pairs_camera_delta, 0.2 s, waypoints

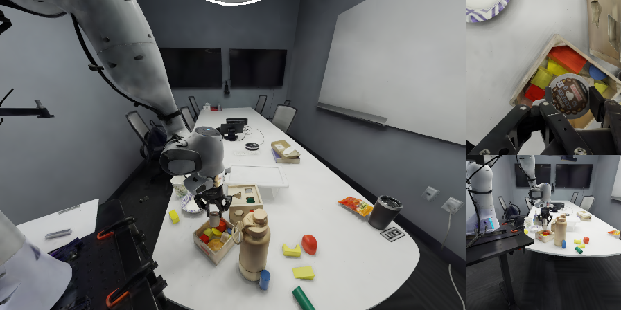R -72 231 576, -1 87 49, 100 5 -7, 44. Camera 597, -1 -89 -45

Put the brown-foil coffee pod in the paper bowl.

position x=-22 y=-37 z=+3 rotation rx=+4.8 ry=-7.7 rz=-3.1 grip=-40
